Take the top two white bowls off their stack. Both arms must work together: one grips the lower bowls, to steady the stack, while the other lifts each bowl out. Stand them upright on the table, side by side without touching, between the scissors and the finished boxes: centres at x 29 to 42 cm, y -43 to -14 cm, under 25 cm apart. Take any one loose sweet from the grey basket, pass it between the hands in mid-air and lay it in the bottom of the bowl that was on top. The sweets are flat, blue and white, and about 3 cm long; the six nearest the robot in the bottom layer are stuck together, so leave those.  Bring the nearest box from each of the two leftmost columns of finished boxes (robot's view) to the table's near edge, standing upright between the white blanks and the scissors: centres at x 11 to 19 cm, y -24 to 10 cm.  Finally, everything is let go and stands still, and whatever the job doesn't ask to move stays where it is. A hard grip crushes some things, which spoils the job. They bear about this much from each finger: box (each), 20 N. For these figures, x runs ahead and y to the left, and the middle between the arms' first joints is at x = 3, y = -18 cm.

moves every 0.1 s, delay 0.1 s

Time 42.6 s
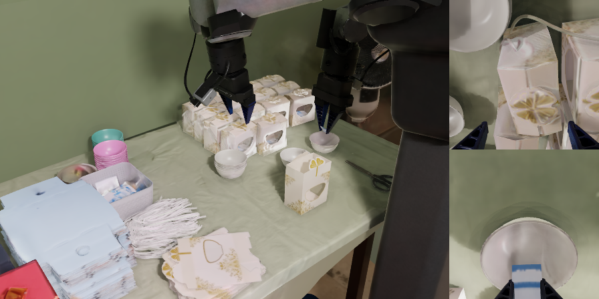C531 R571663548494600495564500423021e638563557 L513648537512598515436496577063e503553466

L503502505497495500500
L501503504497495500500
L501503505497494500500
L501502504498495501500
L501500503
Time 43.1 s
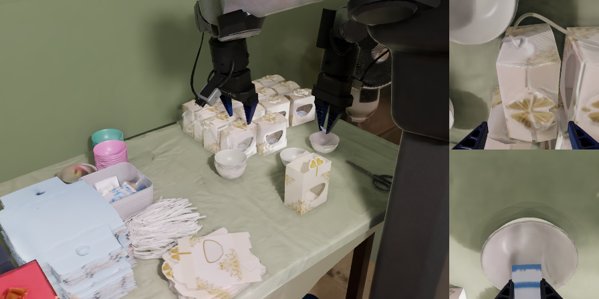C531 R571663548494600495563500423021e637563557 L514650539510599511429500570063e507554470

hold
hold
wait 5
R502515500500500500506 L501509501500499500500
R503529499 L502518503500498500500
R505523499 L503514501
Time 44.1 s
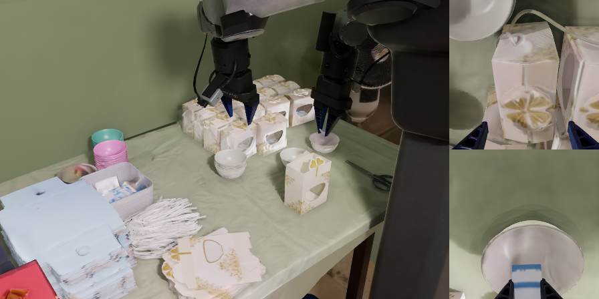C531 R571667548493600495564501423021e637565556 L514652541509599511428499569063e509555472

R503513500 L500508500
R500511501 L500508501
R501507500 L502510501
R501502500 L502511501
L502512500
